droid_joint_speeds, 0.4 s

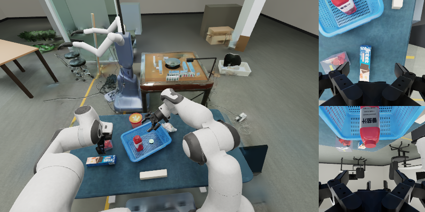R joints 15 27 -4 -100 62 94 6, 535 79 262, -39 81 -44, -90 -43 1, 85. L joints 6 -28 4 -146 1 118 51, 384 321 293, -1 -2 -100, -100 -6 1, 85. Camera -45 18 1063, 69 -5 -72, -7 -100 0

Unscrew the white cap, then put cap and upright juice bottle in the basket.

[0.01, 0.01, -0.01, 0.00, 0.00, 0.00, 0.00, 0.00, 0.00, 0.00, 0.00, 0.00, 0.00, 0.00, 0.00, 0.00]
